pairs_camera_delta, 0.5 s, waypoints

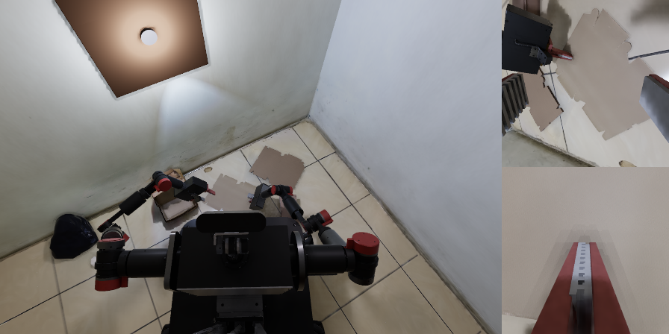R 2 204 1566, -40 30 86, 32 -84 44, 0. L -221 149 1352, 62 37 70, -77 48 43, 70. Camera 1490, 0 -48 -88

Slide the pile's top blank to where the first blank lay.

R: position x=-6 y=+19 z=-10 rotation rx=-0.9 ry=-1.7 rz=-8.0 | L: position x=+0 y=+0 z=+0 grip=+1
